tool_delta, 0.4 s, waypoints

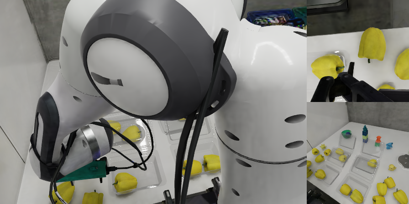R -220 688 378, -5 99 -10, -99 -6 -15, 87. Camera 860, 0 66 75, 100 0 0

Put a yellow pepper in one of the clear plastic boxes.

R506507553507489506500
